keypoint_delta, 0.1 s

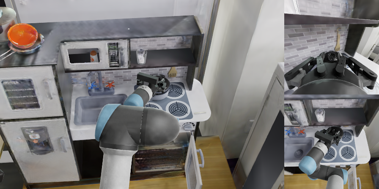R 80 999 1118, 38 29 88, 92 0 -40, 51. Camera 1354, 1 70 71, 100 -1 0

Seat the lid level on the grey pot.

R500500500505500498496500502
